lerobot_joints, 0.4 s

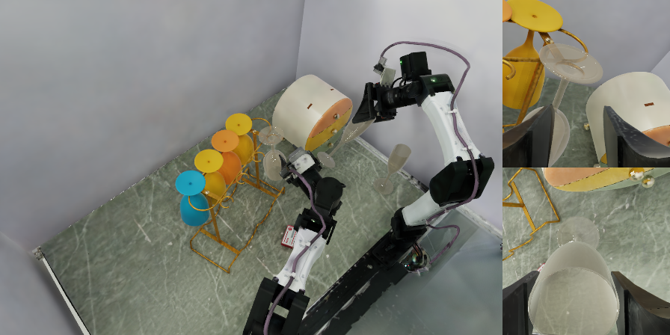R joints -32 80 90 -67 -34 2, 298 -379 299, 69 23 -69, -21 -84 -49, 53. L joints -68 101 76 39 -58 -14, 322 -89 358, 98 -13 13, -18 -88 45, 38. Camera -65 369 1153, 43 -37 -82, -65 -76 0
{"right_j1.pos": -31.8, "right_j2.pos": 79.8, "right_j3.pos": 90.0, "right_j4.pos": -66.8, "right_j5.pos": -33.7, "right_j6.pos": 2.4, "right_grip.pos": 61, "left_j1.pos": -67.5, "left_j2.pos": 100.5, "left_j3.pos": 76.1, "left_j4.pos": 38.7, "left_j5.pos": -58.1, "left_j6.pos": -14.3, "left_grip.pos": 43}

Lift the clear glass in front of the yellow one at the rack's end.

{"right_j1.pos": -29.8, "right_j2.pos": 78.9, "right_j3.pos": 80.6, "right_j4.pos": -59.4, "right_j5.pos": -17.1, "right_j6.pos": -12.3, "right_grip.pos": 43, "left_j1.pos": -65.3, "left_j2.pos": 106.3, "left_j3.pos": 72.7, "left_j4.pos": 48.9, "left_j5.pos": -52.9, "left_j6.pos": 6.9, "left_grip.pos": 44}
